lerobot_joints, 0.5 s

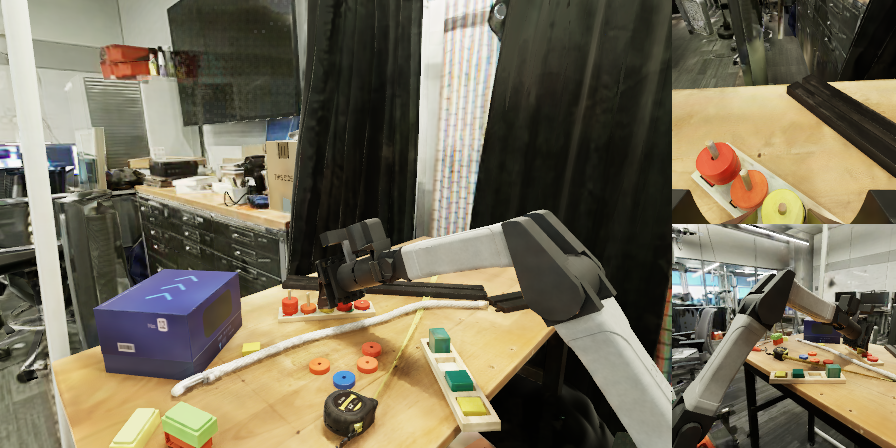R joints -2 129 107 -4 0 2, 637 -18 32, 90 -2 -43, -4 -100 -3, 43. Camera 67 476 393, 72 -66 -23, -68 -73 -2
{"j1.pos": -1.8, "j2.pos": 129.1, "j3.pos": 107.2, "j4.pos": -3.6, "j5.pos": -0.3, "j6.pos": 1.7, "grip.pos": 58}

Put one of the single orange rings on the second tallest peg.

{"j1.pos": -1.1, "j2.pos": 119.6, "j3.pos": 100.9, "j4.pos": 0.9, "j5.pos": 0.3, "j6.pos": 1.7, "grip.pos": 68}
